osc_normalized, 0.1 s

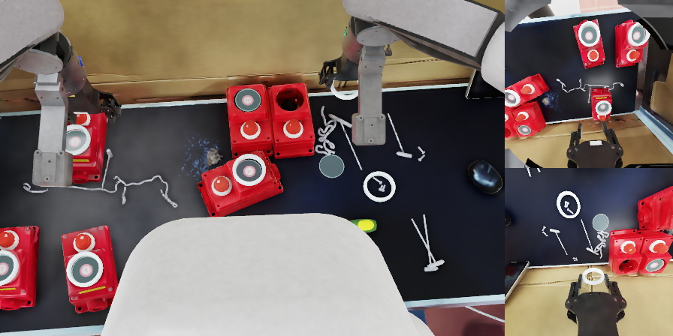R 523 -175 96, 20 -1 -98, 7 100 0, 52. L 471 233 133, 12 -1 -99, 9 100 0, 52. Camera 8 20 991, 39 -3 -92, -7 -100 0

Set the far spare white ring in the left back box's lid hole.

[0.003, 0.102, 0.024, 0.003, -0.001, 0.003, -0.17, 0.000, 0.000, 0.000, 0.000, 0.000, 0.000, -0.49]
